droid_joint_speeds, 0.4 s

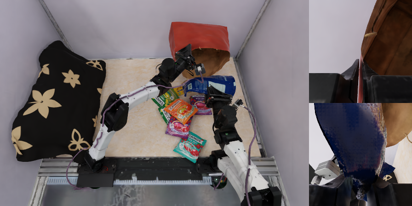R joints 10 37 19 19 13 95, 307 -257 273, 100 -5 1, 1 10 -99, 23. L joints -48 131 113 32 -2 75, 490 -177 351, 67 -70 24, -4 -36 -93, 4. Camera -163 -24 957, 50 3 -87, 0 -100 -3

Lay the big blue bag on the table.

[-0.01, 0.00, -0.01, 0.00, -0.01, 0.01, 1.00, 0.10, -0.41, -0.36, -0.20, -0.15, -0.28, 1.00]
